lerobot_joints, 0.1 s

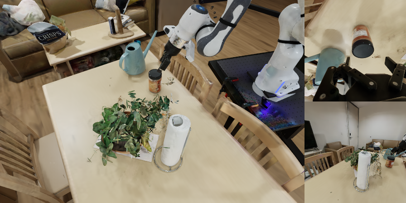R joints -3 17 -13 -140 -3 183 10, 570 -172 179, 41 -17 -90, 39 92 0, 87. Camera 783 587 816, -14 -63 -76, -97 22 -1
{"j1.pos": -3.3, "j2.pos": 17.1, "j3.pos": -13.1, "j4.pos": -139.8, "j5.pos": -2.6, "j6.pos": 183.1, "j7.pos": 9.5, "grip.pos": 99}

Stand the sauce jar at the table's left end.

{"j1.pos": -4.2, "j2.pos": 18.5, "j3.pos": -12.2, "j4.pos": -139.3, "j5.pos": -2.5, "j6.pos": 184.1, "j7.pos": 9.4, "grip.pos": 99}
